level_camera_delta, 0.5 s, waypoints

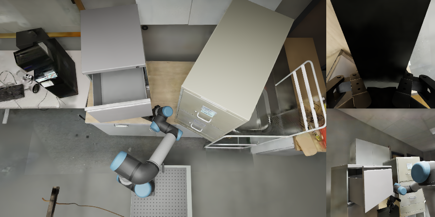R -97 1554 450, -46 87 19, -41 -1 -91, 54. Camera 1720, 0 95 30, 100 0 0

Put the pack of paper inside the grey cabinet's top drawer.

R586389429480559513460
